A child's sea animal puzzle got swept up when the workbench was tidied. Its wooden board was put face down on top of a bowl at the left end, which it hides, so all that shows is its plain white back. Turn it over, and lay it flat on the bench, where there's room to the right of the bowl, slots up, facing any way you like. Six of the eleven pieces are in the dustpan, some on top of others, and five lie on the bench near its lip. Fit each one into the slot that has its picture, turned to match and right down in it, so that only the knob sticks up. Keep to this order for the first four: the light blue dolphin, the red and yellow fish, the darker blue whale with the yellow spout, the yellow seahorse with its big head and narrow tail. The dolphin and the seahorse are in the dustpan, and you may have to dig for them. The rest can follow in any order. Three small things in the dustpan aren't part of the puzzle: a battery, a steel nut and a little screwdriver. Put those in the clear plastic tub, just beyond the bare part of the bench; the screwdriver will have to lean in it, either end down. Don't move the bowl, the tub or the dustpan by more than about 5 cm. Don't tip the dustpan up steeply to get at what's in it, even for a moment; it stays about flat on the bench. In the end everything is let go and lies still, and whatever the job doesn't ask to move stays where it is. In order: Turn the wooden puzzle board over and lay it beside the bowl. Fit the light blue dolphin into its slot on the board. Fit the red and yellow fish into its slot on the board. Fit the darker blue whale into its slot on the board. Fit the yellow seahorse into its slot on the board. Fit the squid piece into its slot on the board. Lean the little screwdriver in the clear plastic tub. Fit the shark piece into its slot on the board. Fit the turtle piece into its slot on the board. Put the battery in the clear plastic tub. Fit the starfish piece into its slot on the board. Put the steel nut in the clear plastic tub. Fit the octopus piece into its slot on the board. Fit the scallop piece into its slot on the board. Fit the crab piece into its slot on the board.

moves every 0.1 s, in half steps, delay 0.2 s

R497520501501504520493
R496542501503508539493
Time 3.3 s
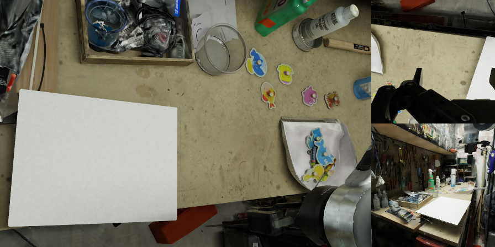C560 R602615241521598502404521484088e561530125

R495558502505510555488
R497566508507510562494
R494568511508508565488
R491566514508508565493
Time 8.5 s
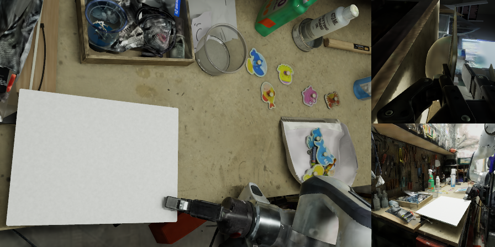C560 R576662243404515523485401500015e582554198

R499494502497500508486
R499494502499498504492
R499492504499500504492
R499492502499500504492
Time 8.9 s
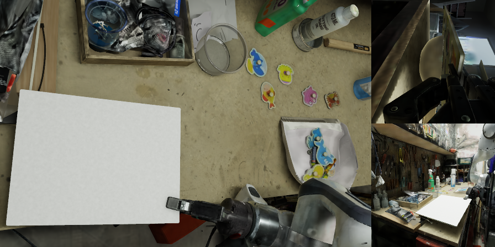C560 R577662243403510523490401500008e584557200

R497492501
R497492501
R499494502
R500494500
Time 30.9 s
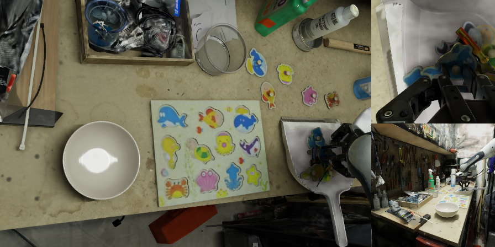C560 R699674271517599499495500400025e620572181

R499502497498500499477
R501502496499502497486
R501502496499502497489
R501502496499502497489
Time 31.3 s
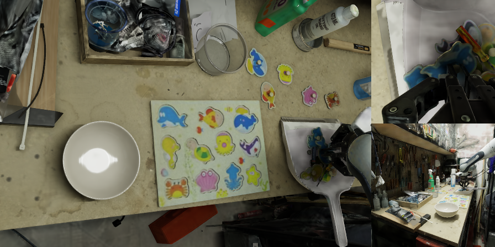C560 R699674271517599499496500400011e619571181

R501502496499502497489
R501502496
R501502496
R501502496
R501502496
R499484496
R495466496
R466450500501510498490
R437432504503520499490
R394426510505538498490
R364428510506554496490
R349438506507568494490
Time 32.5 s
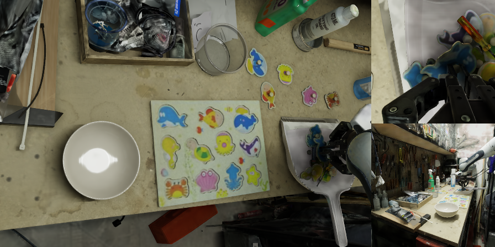C560 R692671274515599500488502401011e616567181

R347450504508576495490
R356460503511584493490
R366466500512586491490
R377468499512590490490
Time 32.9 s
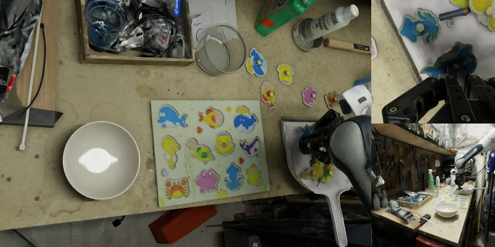C560 R668666278513599497455503411011e607557182

R380470501515590488490
R382470503515592488490
R383472504515592488490
R385472507515592488490
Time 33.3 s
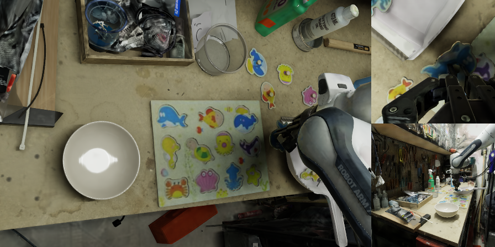C560 R647666280513599495421507440011e598550183

R383474510517592489490e418456498
R383476512517592489490e420460498
R380476514517590487490
R377478515516588487490
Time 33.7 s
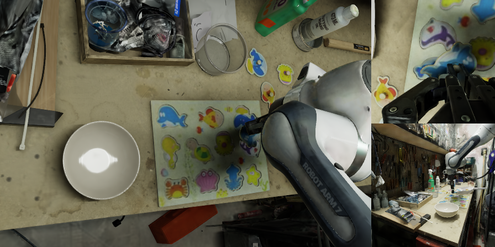C560 R627666282512599493402511482011e588546184

R375480516515588488490
R372486517516582491490
R372490517514578490490
R390498515512564491490
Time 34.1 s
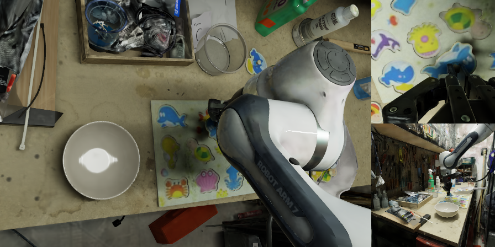C560 R602668285513599492406515530011e579544187

R407506515512552491490
R445514512509538493490
R475524510508526495490
R500516513508516495490
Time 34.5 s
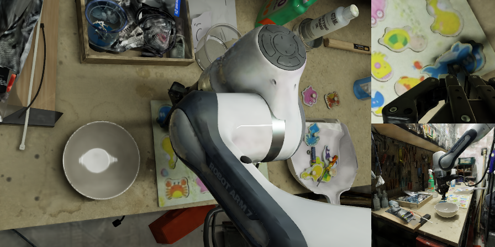C560 R586671285513599491416516553011e575544189

R512508515507510494490
R513498516507506494490
R511490517507502494490
R510486519507502494490
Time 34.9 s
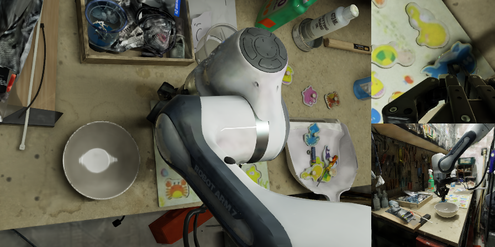C560 R586674285512599490419516557011e574545190

R508486518507502494490
R509486516507500494490
R509488512504500495490
R506490507
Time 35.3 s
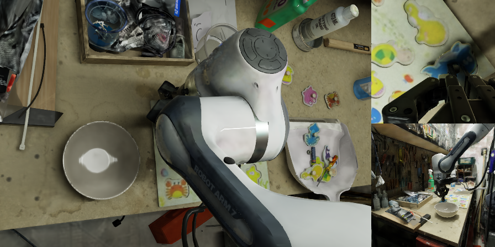C560 R586674286513599492420515558011e574545190

R506492502
R503494499
hold
hold
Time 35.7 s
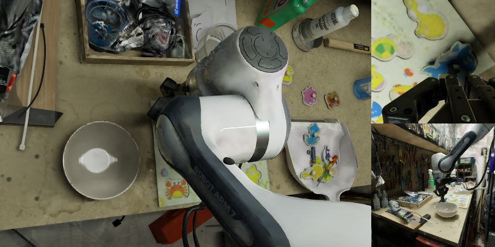C560 R587672287515599494420516558011e574545190

hold
R499502496
R499502496
R499502496
R499502496
R499502496
R499502496
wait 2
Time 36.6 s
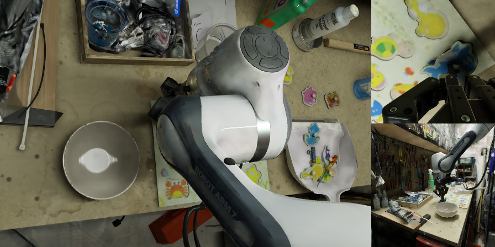C560 R587672287515599494420516558011e574544190

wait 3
R499504502
R501508503
R501512503
R501514503
R501516504
R500514506
R499512508
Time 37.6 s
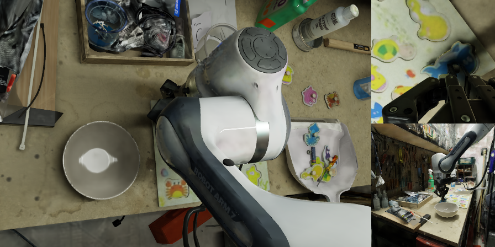C560 R587673286515599493420517558011e574545190

R499510508
R501510509
R500508511
R500506511
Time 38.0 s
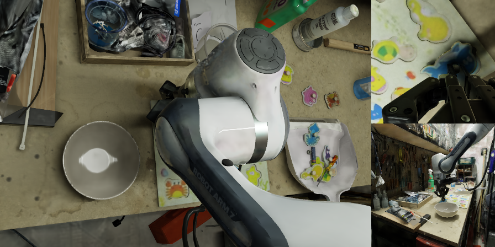C560 R587674286515599492420517558011e574545190

R498504510
R499502508
R500500506
R502498505
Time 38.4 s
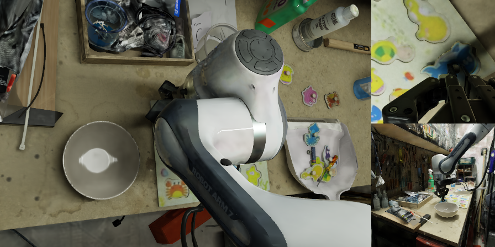C560 R587675287515599493420516558011e575545191

R501498504
hold
hold
hold
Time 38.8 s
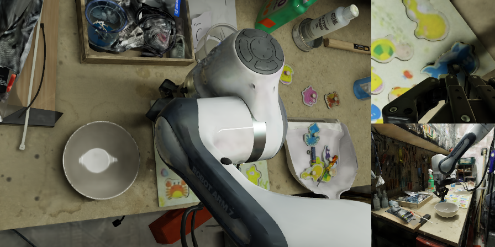C560 R587675287515599494420516558011e575545191

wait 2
R503502499
R502504501
R502504501
R499502502
R495500502
R493500502
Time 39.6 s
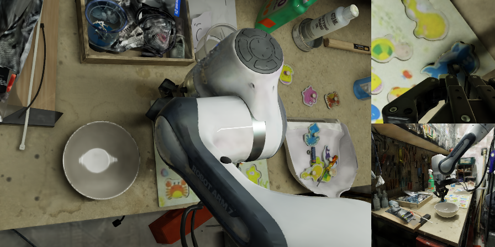C560 R587675288515599493420516558011e575546191

R490500503
R489500502
R489500502
R489500502
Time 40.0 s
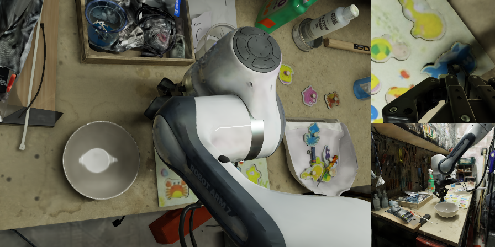C560 R586675288515599494420516558011e575546192

R489500502
R489500500
R491500501
R491500501
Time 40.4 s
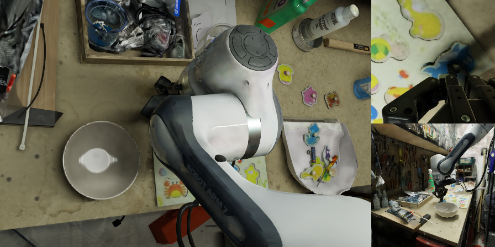C560 R585675289515599494420516558011e574546192

R494500500498502499521
R494500500498502499521
R494496498498500499521
R497492497498500499512
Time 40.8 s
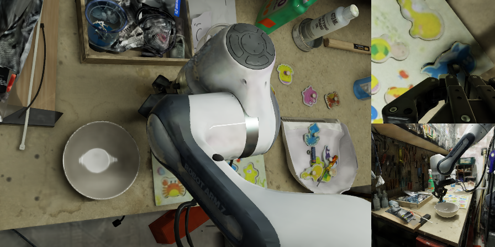C560 R584675289515599494420515558020e574546192

R499478496
R499464496
R522448497496498501500
R540434500496496501500
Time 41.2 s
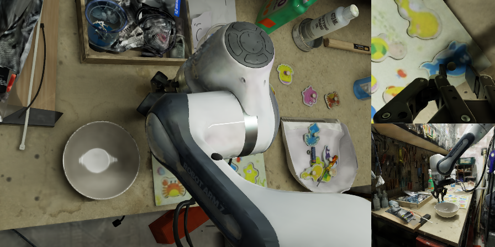C560 R584674290515599495420515558033e574546192

R585440508495478507512
R620454514494462511512
R643472516492446516509
R649488523492436521500
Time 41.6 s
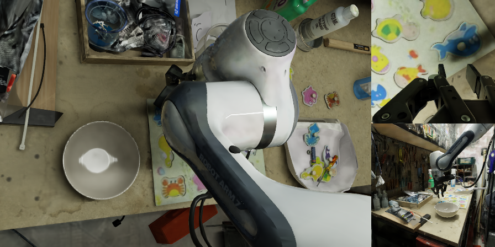C560 R594667293517598495416517552044e576546191

R642502531492428523500
R633510538493424525500
R627512542495422526500
R626512546497422526500
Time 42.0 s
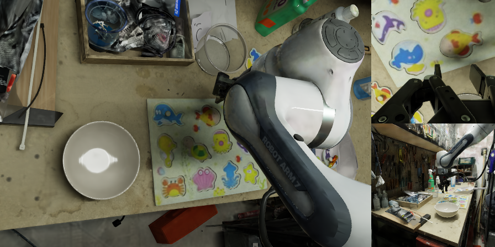C560 R620665296514599496403514521044e586550192

R627512549499424525500e581590534
R630514552502428524500e578604537
R614516550503440522500
R600520547504452518500
